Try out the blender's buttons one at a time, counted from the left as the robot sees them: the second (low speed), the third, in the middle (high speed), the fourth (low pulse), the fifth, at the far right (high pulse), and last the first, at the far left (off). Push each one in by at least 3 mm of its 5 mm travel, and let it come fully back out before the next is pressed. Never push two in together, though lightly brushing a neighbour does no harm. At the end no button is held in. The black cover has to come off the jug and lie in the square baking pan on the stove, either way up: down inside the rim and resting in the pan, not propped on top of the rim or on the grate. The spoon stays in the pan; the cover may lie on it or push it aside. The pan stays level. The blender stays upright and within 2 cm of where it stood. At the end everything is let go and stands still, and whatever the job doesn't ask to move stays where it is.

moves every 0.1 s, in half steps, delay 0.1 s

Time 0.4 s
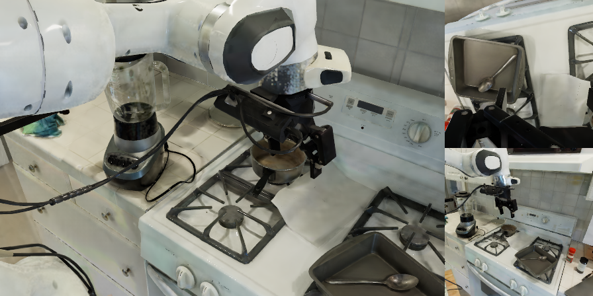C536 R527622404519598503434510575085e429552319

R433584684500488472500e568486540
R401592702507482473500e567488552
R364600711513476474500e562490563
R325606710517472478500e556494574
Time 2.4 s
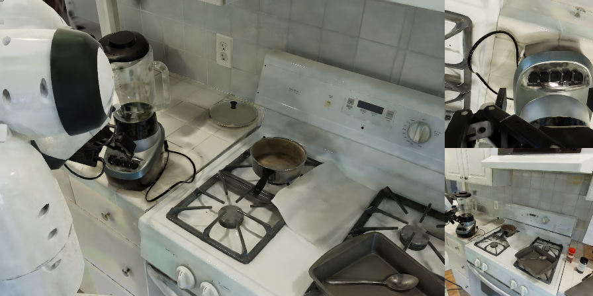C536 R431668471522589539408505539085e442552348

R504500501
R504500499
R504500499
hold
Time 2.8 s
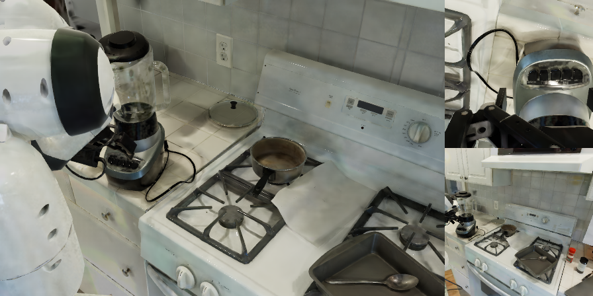C536 R431668471521589540408504539085e442552348

hold
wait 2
R509518511500494500500
R519536522500490500500
R524556531498486500500
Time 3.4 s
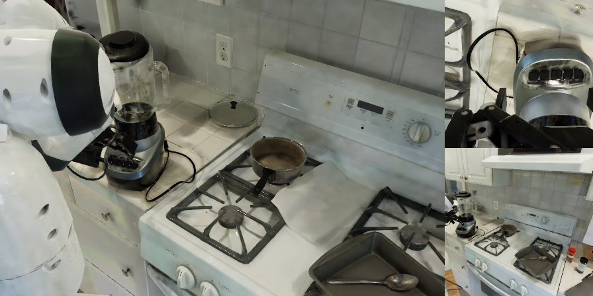C536 R432669472521589541408504538085e442552350

R523570537498484500500
R512556535498488500500
R507550537498492500500
R501542540
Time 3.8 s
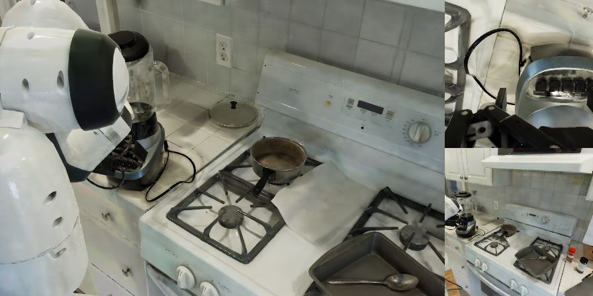C536 R436678474518589541405504532085e444554356

R499536540
R501534538
R500526532
R500516528
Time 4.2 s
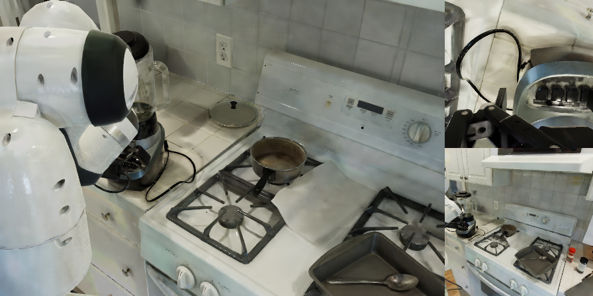C536 R437683477518589541405504531085e445556361

R497508523
R497502521
R496500519
R496500517
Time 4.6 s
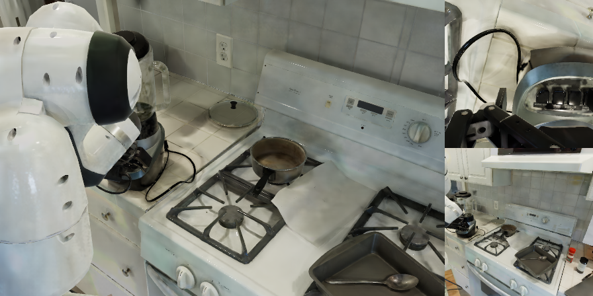C536 R437684478518589541405504531085e446557363

R496502515
R498508512
R499514510
R501516508
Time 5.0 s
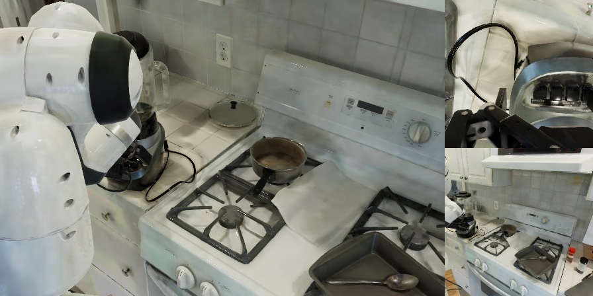C536 R436684480518589542405504531085e446558365

R503516508
R501514506
R501512506
R501512506
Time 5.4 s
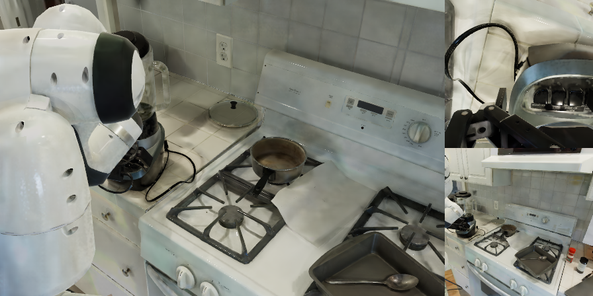C536 R437686481518589542405505531085e446559367

R501510504
R501510504
R500508502
R500506502
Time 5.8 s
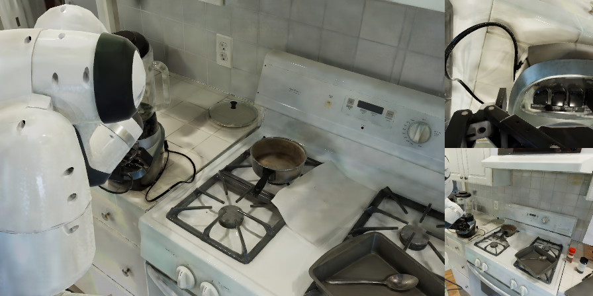C536 R437687481518589542405505531085e446559367

R500506500
R500506500
R500506500
R500506500
R496472484
R490440467500498500500
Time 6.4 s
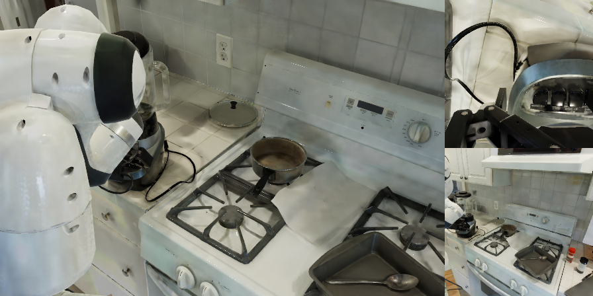C536 R437687481518589542405504531085e446559367

R495432462
R502434453
R522456451
R536476451496500497500
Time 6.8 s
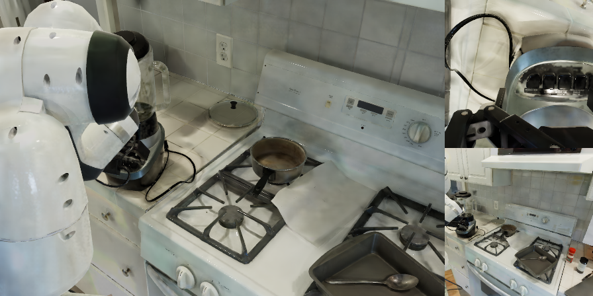C536 R435679481517588544405502531085e445557363

R536502463494500497500
R529518476494500497500
R518524486
R513526492
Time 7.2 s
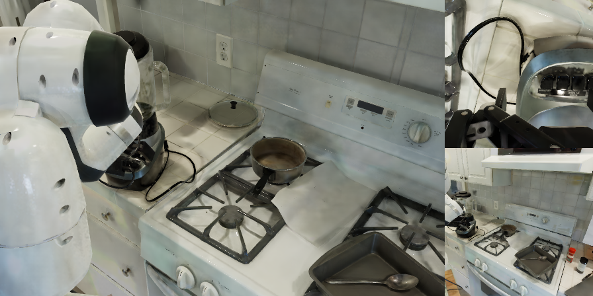C536 R439681479518589542405504532085e446556362

R510524499
R506512503
R505508505
R503506508
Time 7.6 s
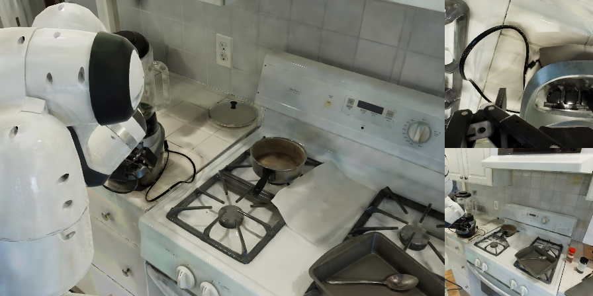C536 R440685478518590541405505531085e447558364

R505508507
R503506508
R503506506
R503506506
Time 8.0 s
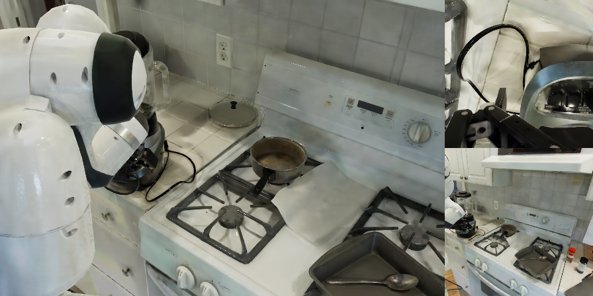C536 R440686479518589541405505531085e447558366

R502504504
R502504504
hold
hold
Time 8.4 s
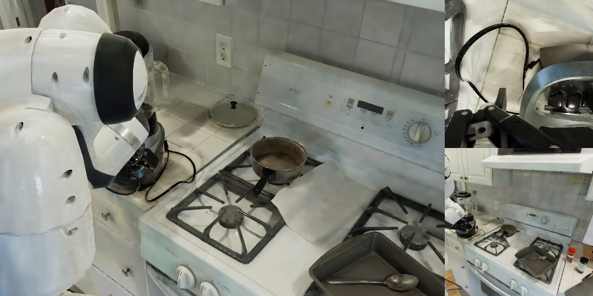C536 R440687480518589541405505531085e447559366

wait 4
R496472486
R492440471
R496432466
R505434457
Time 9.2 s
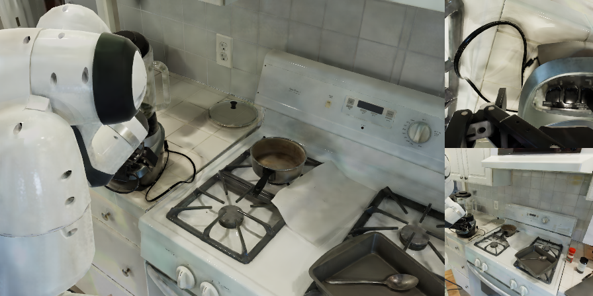C536 R439683481517589542405503531085e447558364

R526456450
R542476448
R541502460
R531518474
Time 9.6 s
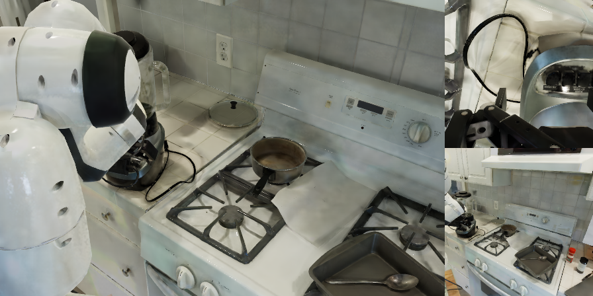C536 R442679478518589543405504532085e446556361

R518524486
R511526493
R508524499
R506512503
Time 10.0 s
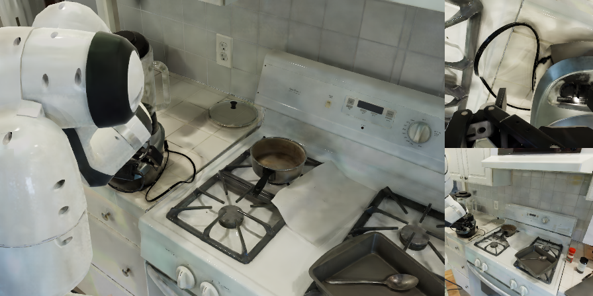C536 R444684477518589541405505531085e447556362

R505508505
R505506507
R503508508
R503506508
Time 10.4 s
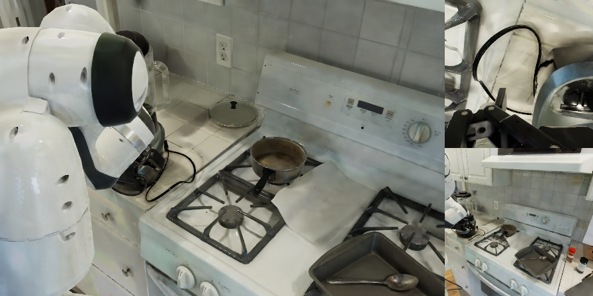C536 R445686478518589541405505531085e448558364

R503506506
R503508506
R502506504
R502504504
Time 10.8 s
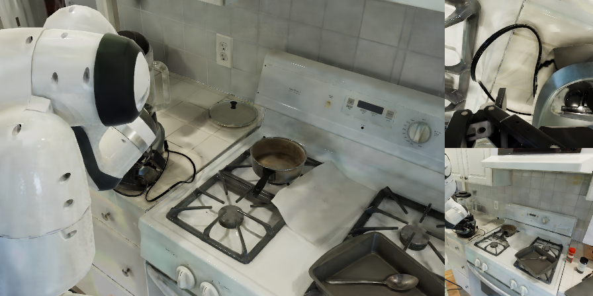C536 R445687478518589541405505531085e448558365

hold
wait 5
R496472488
R493444475
R498436468
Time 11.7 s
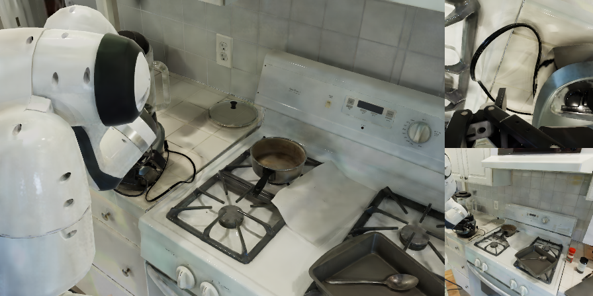C536 R445686479518589542405504531085e448558364

R505436459
R524458451
R540478451
R539502461
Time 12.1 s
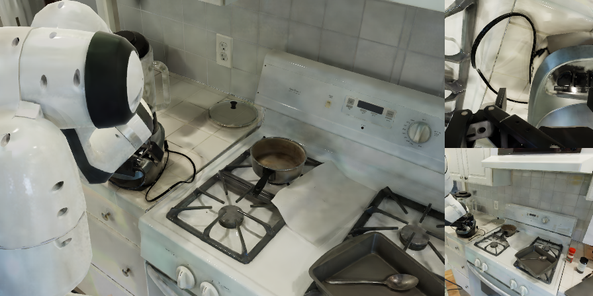C536 R445679478517589543405503531085e447556360

R529518474
R518524486
R511526493
R508524499
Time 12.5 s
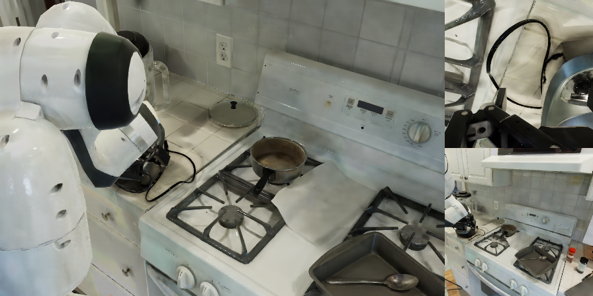C536 R449683476518589541405505531085e448556361

R504512503
R505508507
R503506508
R503508508
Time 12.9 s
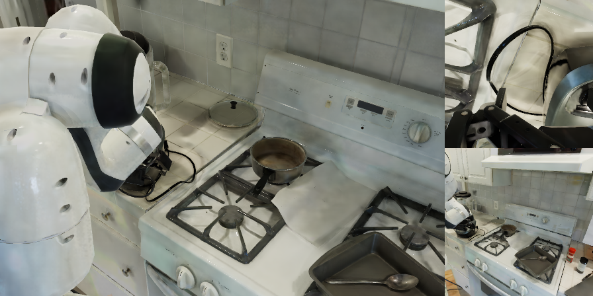C536 R449686476518590541405505531085e449557363

R503506508
R503506506
R503506506
R503504506
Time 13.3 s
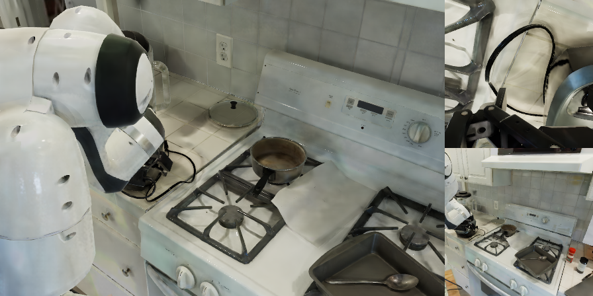C536 R449687477518589541405505531085e449558365

R502502504
hold
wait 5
R496470486
R490438471
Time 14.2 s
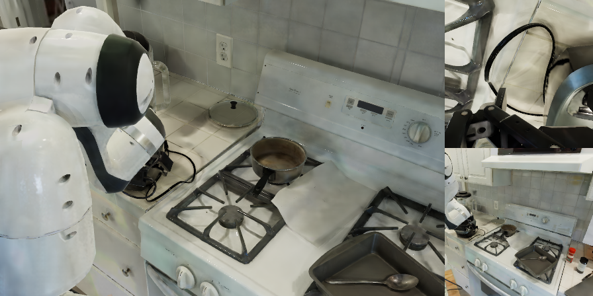C536 R450687477518589541405505531085e449558364

R472430471
R458432469
R442452471
R430470477
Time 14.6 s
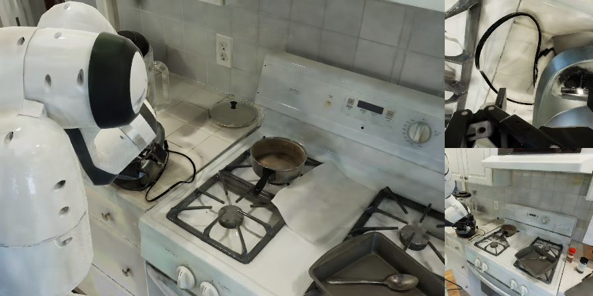C536 R444679479516589543405503531085e447556361

R424486486
R425492495
R447492499
R475510507
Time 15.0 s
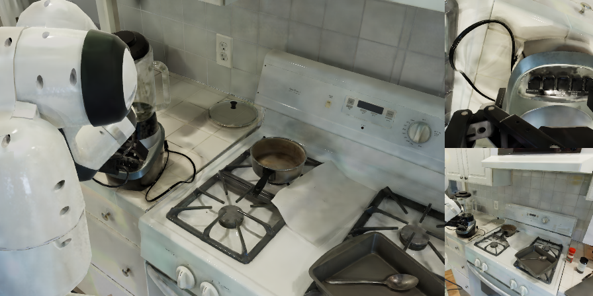C536 R432679479516589543405503530085e445556361

R497522508
R507530511
R509530511
R507524511
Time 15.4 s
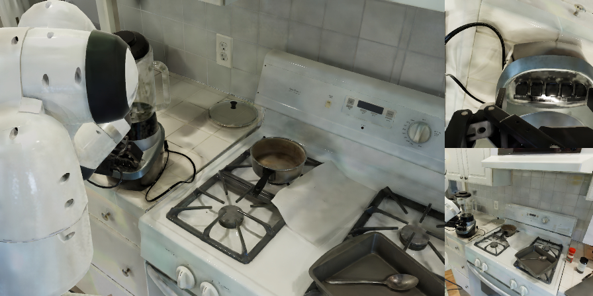C536 R431683480517589542405504530085e445558364

R505512507
R503506506
R502504504
R502504504
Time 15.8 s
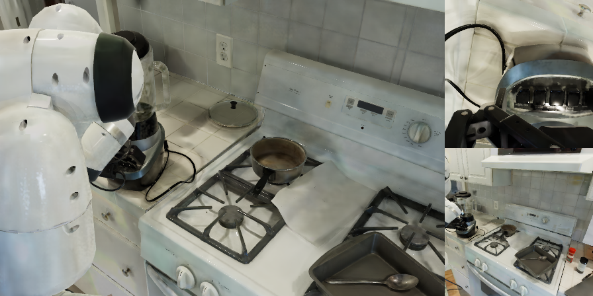C536 R432686482517590541405504531085e445559368

R502504502
R502506502
R502506504
R502504502
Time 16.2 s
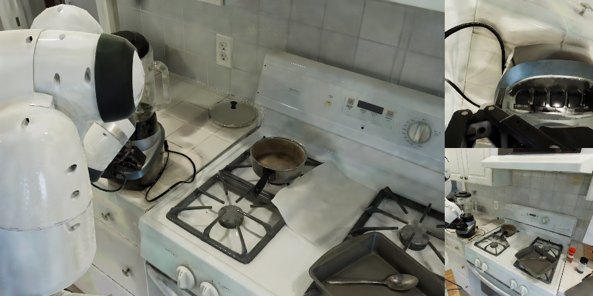C536 R432687483518589541405504531085e445560369

hold
hold
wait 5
R498476486
R495452474
